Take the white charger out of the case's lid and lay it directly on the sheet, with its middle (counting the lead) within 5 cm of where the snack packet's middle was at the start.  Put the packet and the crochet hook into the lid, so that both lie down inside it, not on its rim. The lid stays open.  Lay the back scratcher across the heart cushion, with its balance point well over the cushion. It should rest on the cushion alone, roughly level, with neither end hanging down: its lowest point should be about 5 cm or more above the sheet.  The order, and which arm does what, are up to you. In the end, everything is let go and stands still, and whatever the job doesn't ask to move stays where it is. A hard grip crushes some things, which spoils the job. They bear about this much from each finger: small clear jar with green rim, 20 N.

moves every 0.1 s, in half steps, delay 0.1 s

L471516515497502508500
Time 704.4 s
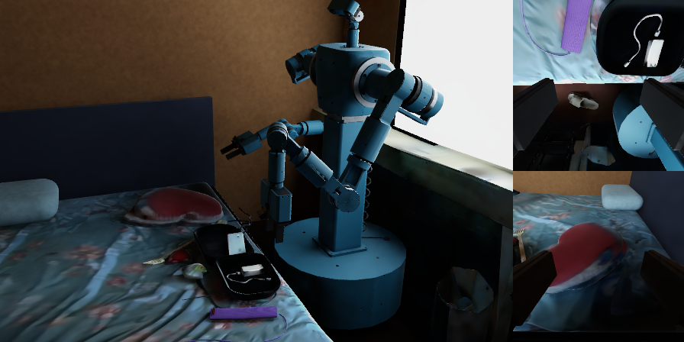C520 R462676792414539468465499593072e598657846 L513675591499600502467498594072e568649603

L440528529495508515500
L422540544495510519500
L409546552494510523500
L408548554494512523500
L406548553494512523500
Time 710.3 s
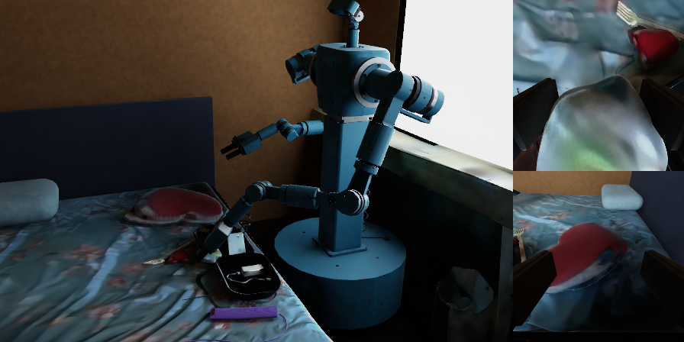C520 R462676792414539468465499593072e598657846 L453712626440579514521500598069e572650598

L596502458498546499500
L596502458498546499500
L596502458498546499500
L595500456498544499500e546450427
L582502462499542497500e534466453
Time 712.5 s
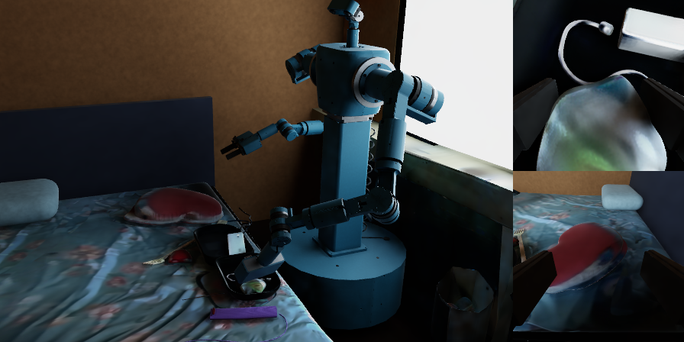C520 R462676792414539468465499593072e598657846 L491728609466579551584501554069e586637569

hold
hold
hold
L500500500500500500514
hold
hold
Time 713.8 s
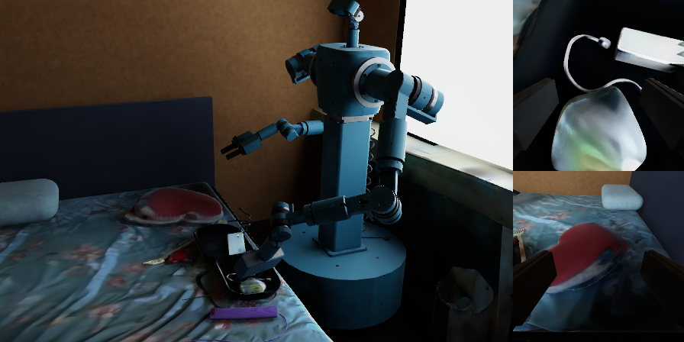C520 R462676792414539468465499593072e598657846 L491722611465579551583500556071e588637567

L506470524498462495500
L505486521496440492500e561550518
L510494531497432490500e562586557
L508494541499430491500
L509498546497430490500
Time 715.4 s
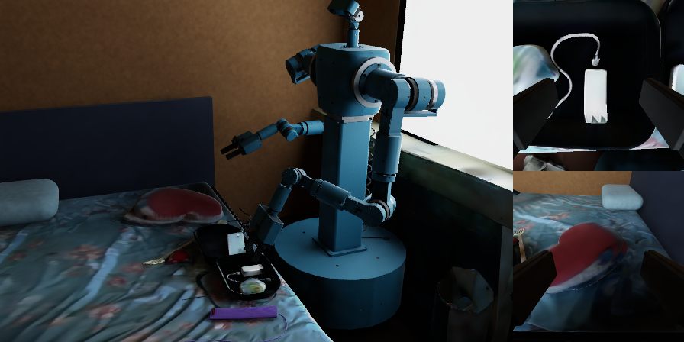C520 R462676792414539468465499593072e598657846 L494714630456589486468499595071e595667616

L508550495500502500473
L508554495501500498485
L506554496
L503542499
L503530499
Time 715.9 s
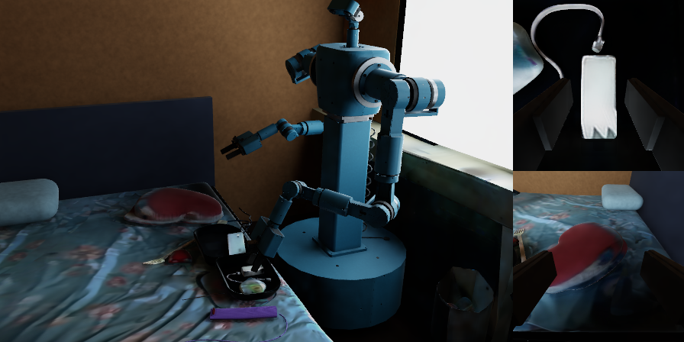C520 R462676792414539468465499593072e598657846 L495726629457589486468499595045e599668616

L500514500
hold
hold
hold
L500500500500500500495
L501500498500500500495
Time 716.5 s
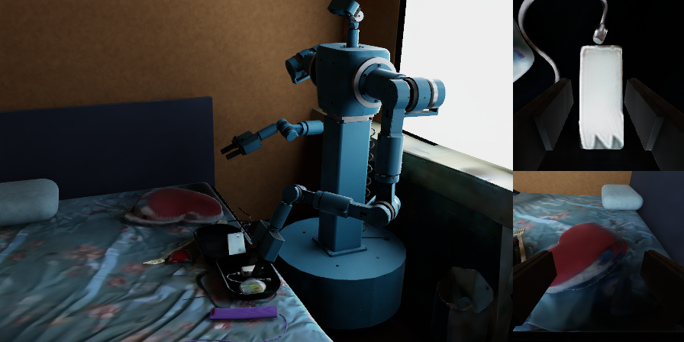C520 R462676792414539468465499593072e598657846 L495729629457589486468500595044e599668616

L500500500500500500491
L499500502500500500491
L500500500500500500491
L501500498500500500491
L500500500500500500491
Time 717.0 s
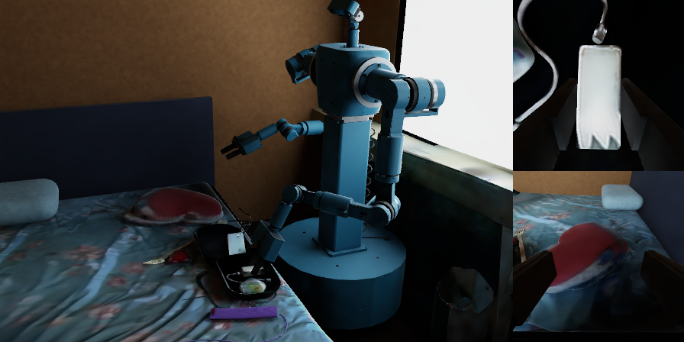C520 R462676792414539468465499593072e598657846 L495729629457589486468500595032e599668616

L500500500500500500495
L500500500500500500495
L500500500500500500495
L500500500500500500505
L498478499
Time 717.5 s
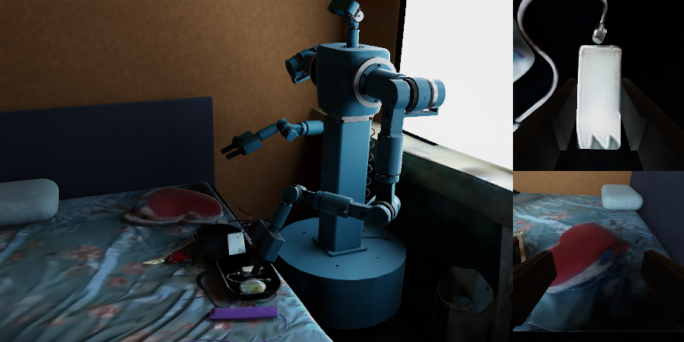C520 R462676792414539468465499593072e598657846 L495729629457589486468500595032e599668616

L497454501
L484434503
L473422503
L436452506501518503500
L405486510499536502500
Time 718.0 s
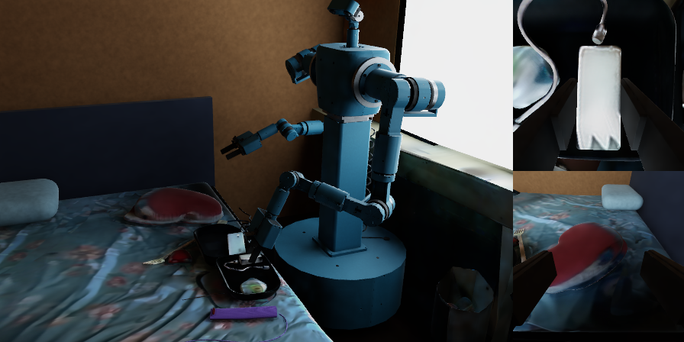C520 R462676792414539468465499593072e598657846 L491716629457589487471500596032e592666615

L395500507499536502500
L390506504500534500500
L388506504498534499500
L385504507499534502500
L404504506500528500500
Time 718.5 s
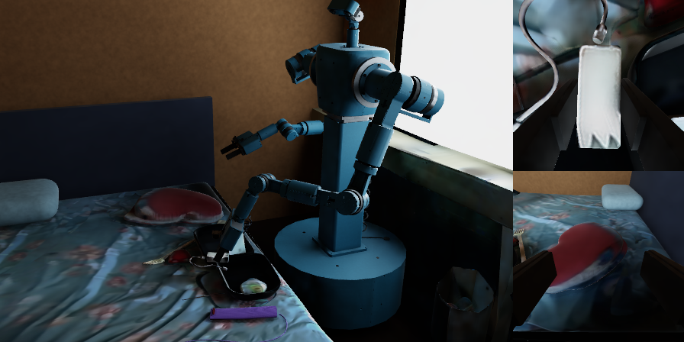C520 R462676792414539468465499593072e598657846 L462718632455589503506500600032e570653608

L420502503500522500500
L456498503499512502500
L489496500
hold
hold
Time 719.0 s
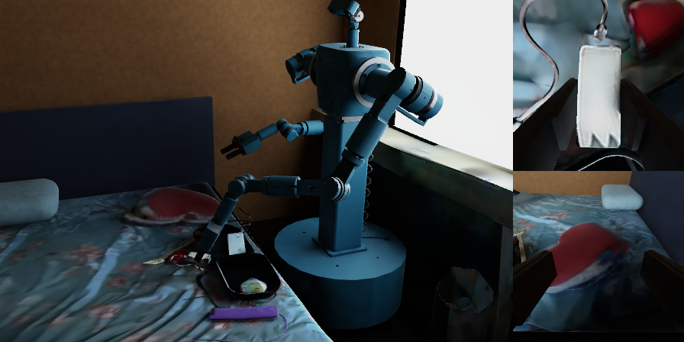C520 R462676792414539468465499593072e598657846 L449718633455589509520500598032e556643610

L500520500
L500540500
L502546501
L502544501
L502532501
L500520500
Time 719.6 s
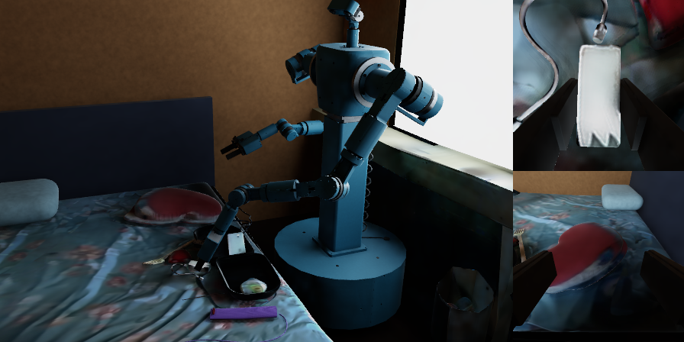C520 R462676792414539468465499593072e598657846 L449728633455589509520500598032e556644613

L500518500
L500518500
L500510500
hold
hold
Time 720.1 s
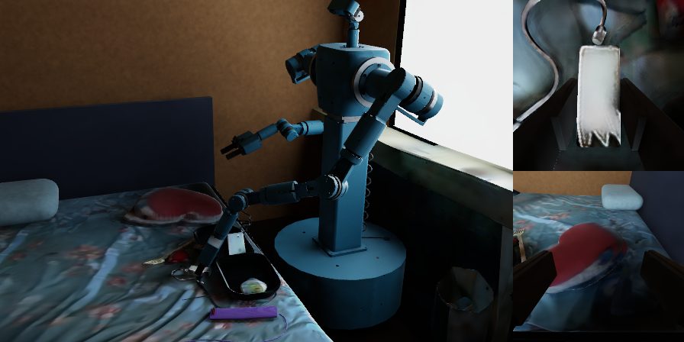C520 R462676792414539468465499593072e598657846 L449732633455589509520500598032e555644614

hold
L500500500500500500514
L500500500500500500510
hold
hold
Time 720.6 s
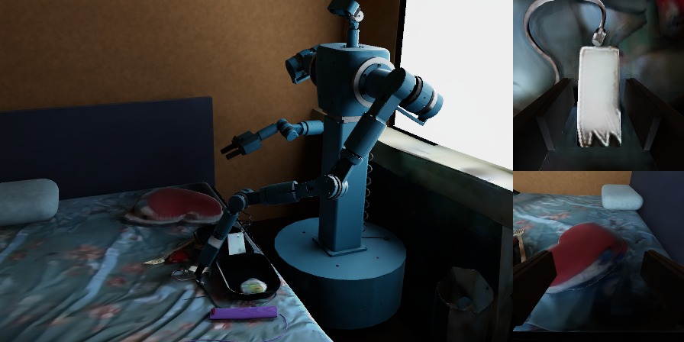C520 R462676792414539468465499593072e598657846 L449732633455589509520500598042e555644614

hold
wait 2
L500474500
L500446500
L502436490
L505436474500498500500
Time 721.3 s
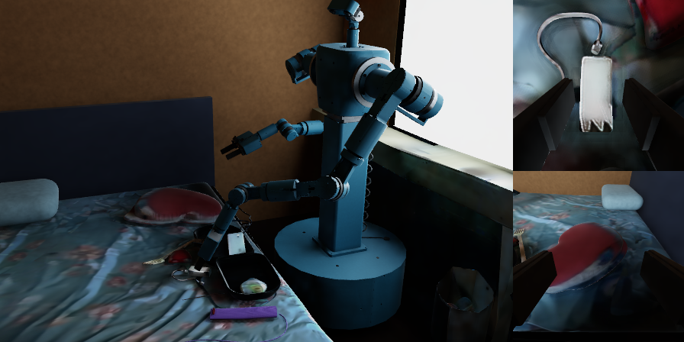C520 R462676792414539468465499593072e598657846 L449725633455589509520500598042e556644612

L511462440501478498500
L516490410499458496500
L521502401499458496500
L524504400501462496500
L521510401499460496500
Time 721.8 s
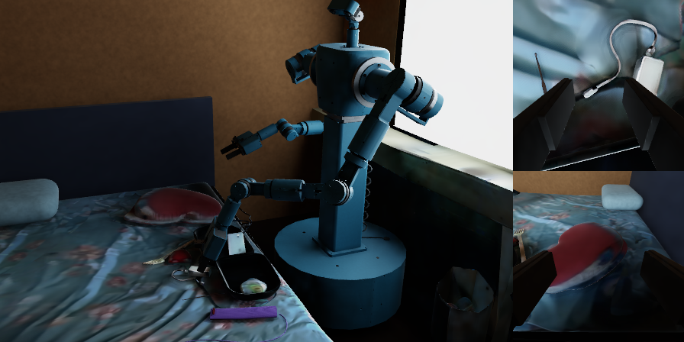C520 R462676792414539468465499593072e598657846 L453718613457590498492499600042e560645605

L517512406499458496500
L499528440501476498500
L480544473
L486526491
L496504499
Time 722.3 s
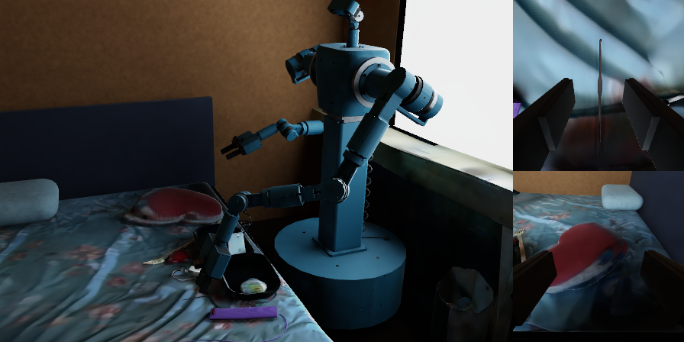C520 R462676792414539468465499593072e598657846 L454725595461591487469500595042e558643604

hold
hold
hold
L494510500500502500479
L489522502500502500479
L491522501500502500491
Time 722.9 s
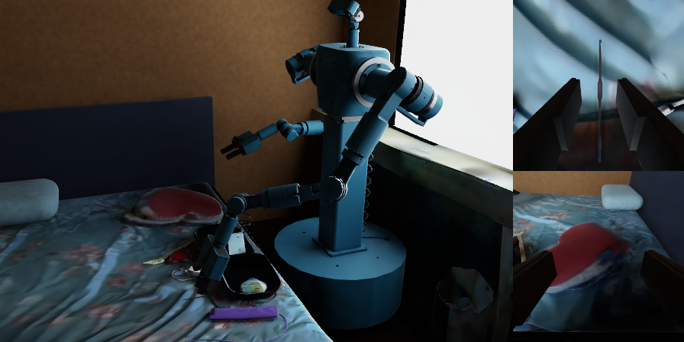C520 R462676792414539468465499593072e598657846 L453727595461591488470500595027e557642605

L492518499
L494514498
L496510501
L499506502
hold
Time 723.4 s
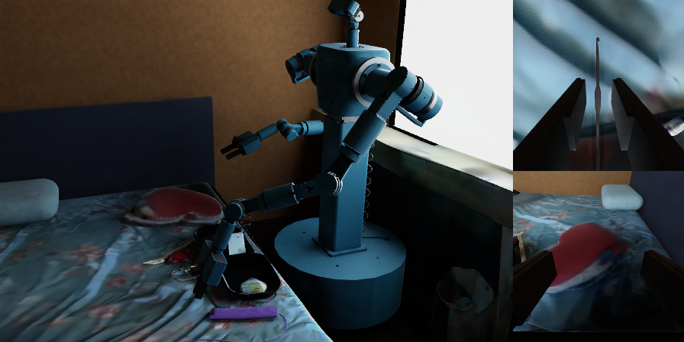C520 R462676792414539468465499593072e598657846 L451731595461591488471500596022e553639608

hold
hold
L499502497500498500495
L499506497500498500495
L500508500500500500491
L500508500500500500491
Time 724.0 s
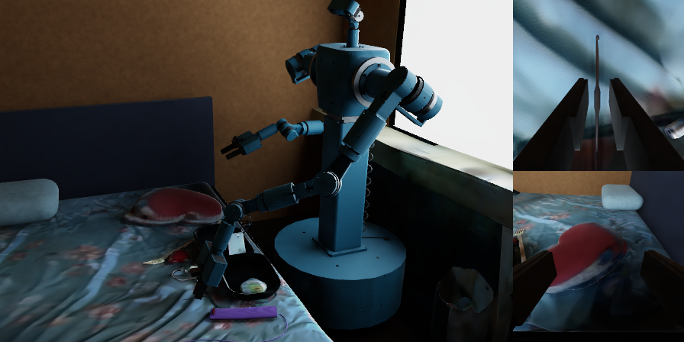C520 R462676792414539468465499593072e598657846 L451732595461591488470500596016e553639608

L500504500500500500494
L500500500500500500495
L500500500500500500495
hold
hold
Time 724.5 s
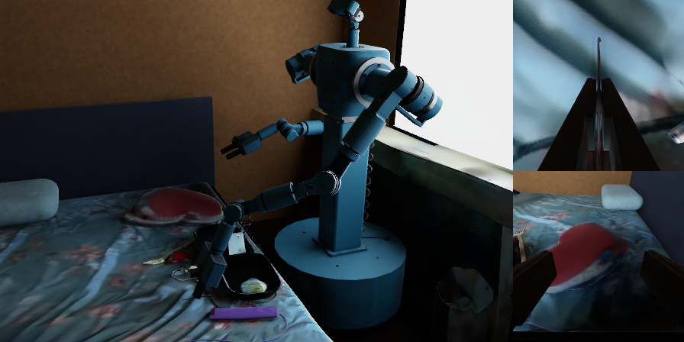C520 R462676792414539468465499593072e598657846 L451732595461591488470500596004e552638608

hold
L491486497500500500490
L483470494
L486446497
L496432499
L519442511500490500496
L540456525500480500496
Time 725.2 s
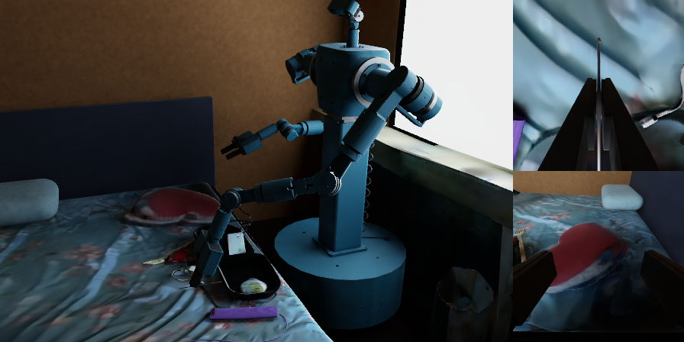C520 R462676792414539468465499593072e598657846 L449721596461591488469500595004e553639606

L561480543500470500496
L578504554500462500496
L585514559500460500496
L584512561500460500496
L584512562502460501496
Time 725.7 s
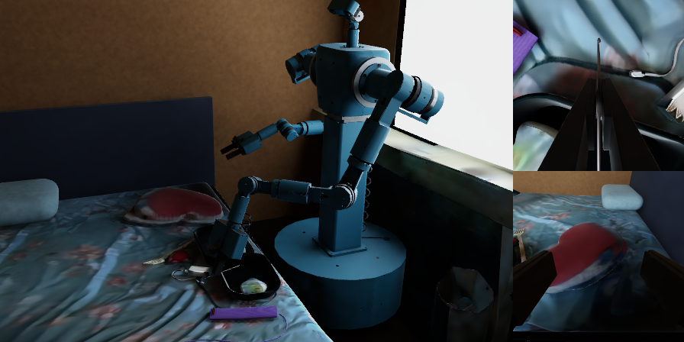C520 R462676792414539468465499593072e598657846 L468717607468591474438500578004e566653613

L584512562502460501496
L572510554501466498496
L559508547501472498496
L531504526500486500496
L507504509e503502497
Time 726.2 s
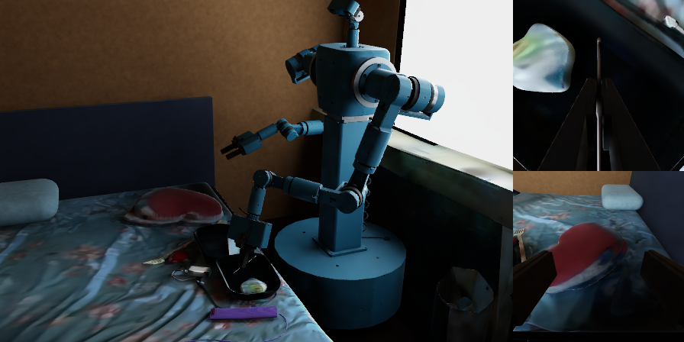C520 R462676792414539468465499593072e598657846 L487719620478591466416500555004e576661628

Le497498490
hold
hold
hold
L500516500
L500534500
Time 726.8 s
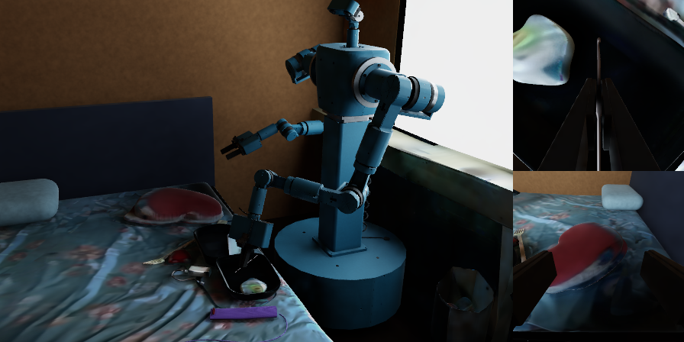C520 R462676792414539468465499593072e598657846 L487720621478591466416500554004e576661628

L501536498
L501532498e497498484
L503524499e497496480
L501516496
L500512500
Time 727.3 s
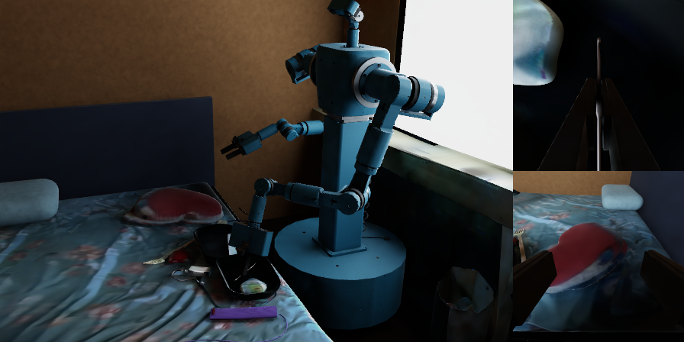C520 R462676792414539468465499593072e598657846 L487728621478591466416500554004e576662626

L500512500
L500508500
hold
hold
hold
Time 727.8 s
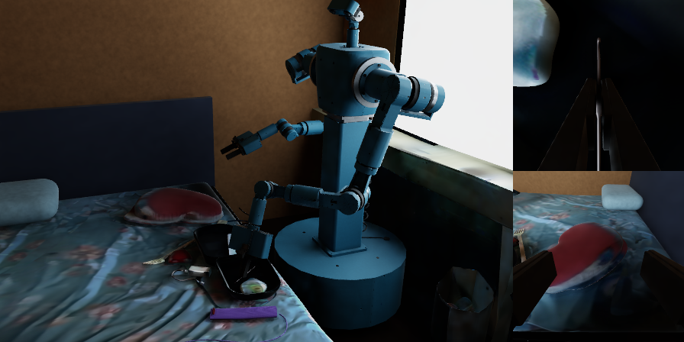C520 R462676792414539468465499593072e598657846 L487730621478591466416500554004e576661626

L500500500500500500530
L500500500500500500530
L500500500500500500520
hold
hold
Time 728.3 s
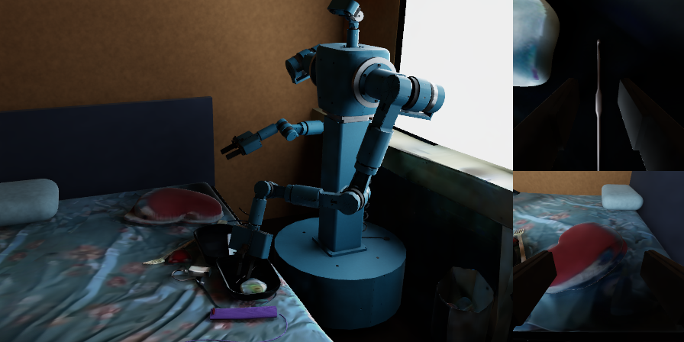C520 R462676792414539468465499593072e598657846 L487730621478591466416500554034e576661626

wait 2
L500476500
L500450500
L503434492
L507424488
L514420469
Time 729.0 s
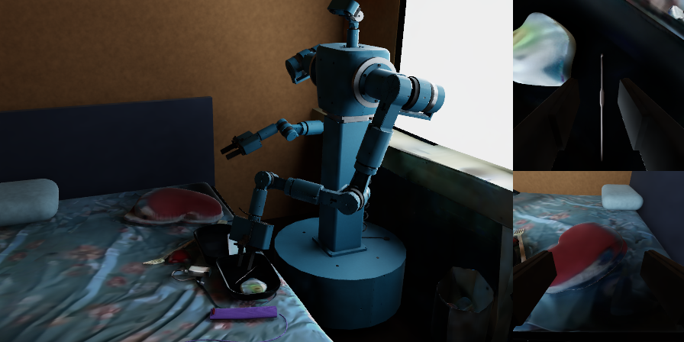C520 R462676792414539468465499593072e598657846 L488718620478591465416500554034e576661624

L521420454e500492453
L525422443e503490446
L527420437
L524436447
L517450459
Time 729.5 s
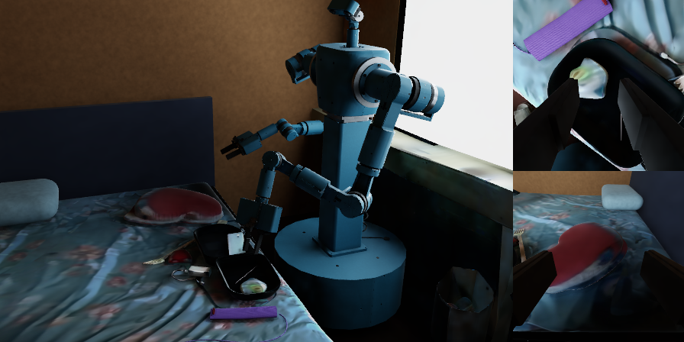C520 R462676792414539468465499593072e598657846 L495697607478591466416500555034e576659614

L510474478
L501494496
hold
hold
R496512469508494490460
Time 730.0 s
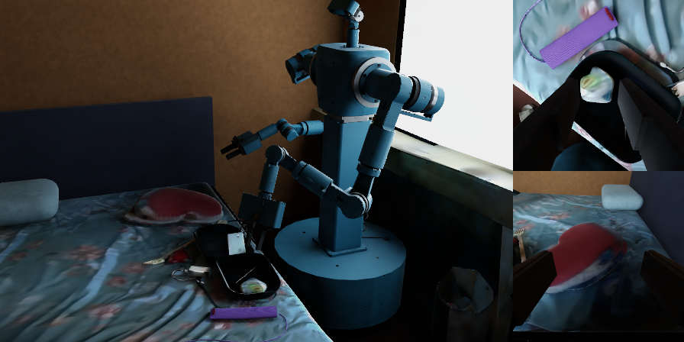C520 R462676792414539468465499593072e594658846 L496692603477591466416500554034e577658610

R492522440515488482460
R485524407523480477470e340542525
R484534386529476468486e289546500
R477528381531474469494
R477528377531474469500
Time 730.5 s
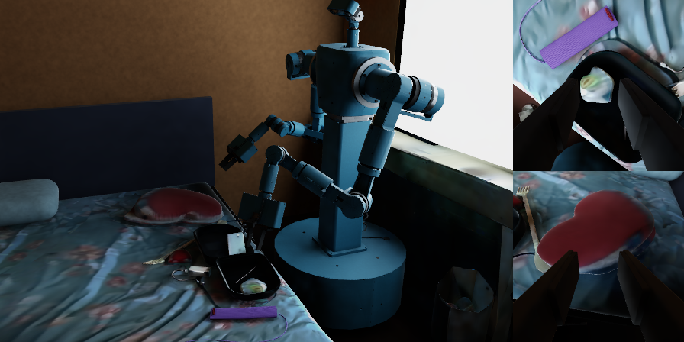C520 R461687772432566467450491586032e562665845 L496692603477591466416500554034e577658610

R477530377530474464500e294492393
R479536382533472461500e297464390
R474538384527476472500
R475540382520484480500
R484548388519484477500e409444394
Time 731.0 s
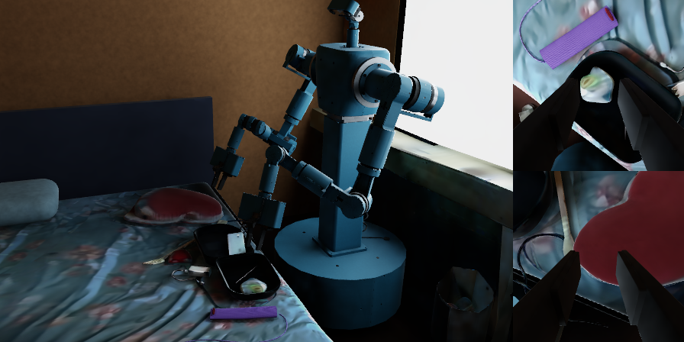C520 R456699739466591478428489568030e516662815 L496692603477591466416500554034e577658610

R485554388519484477500e409430394
R481542417519488483500
R488530434514490486500
R494516464505494493500
R497498490e484486498
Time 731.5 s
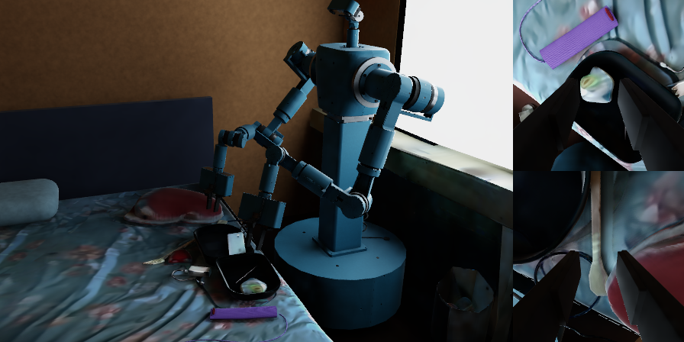C520 R454711716485598489418494557030e501648791 L496692603477591466416500554034e577658610

Re487492506
hold
hold
hold
hold
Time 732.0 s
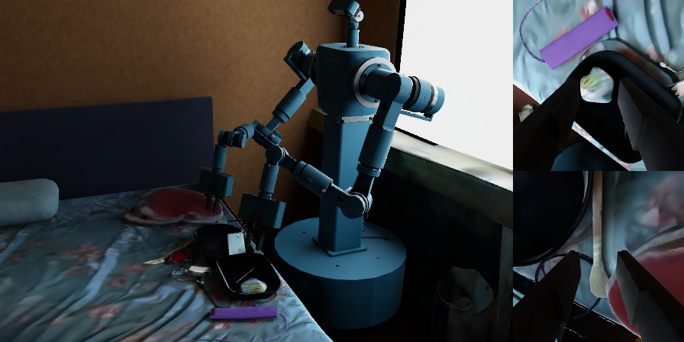C520 R454711716485598489418494557030e499647790 L496692603477591466416500554034e577658610

hold
R500522500
R498544499500502500500
R497556501
R496562501e486490503
R494560500e480484501
